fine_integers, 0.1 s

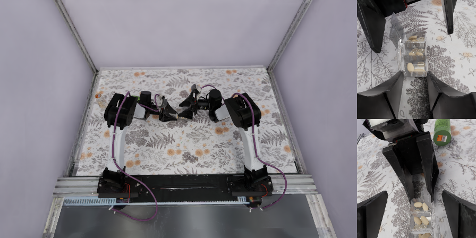R 388 14 74, 6 100 -2, 94 -7 -32, 86. L 383 44 17, -9 -99 -10, -100 9 0, 38. Camera -196 25 966, 51 0 -86, -1 -100 -1
38757,1425,7356,-14045,-9355,-10025,8614,38293,4427,1725,12139,-13297,10976,3805

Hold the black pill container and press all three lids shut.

37231,1237,7504,-13759,-10106,-10862,8660,38300,4425,1747,12148,-13304,10975,2004
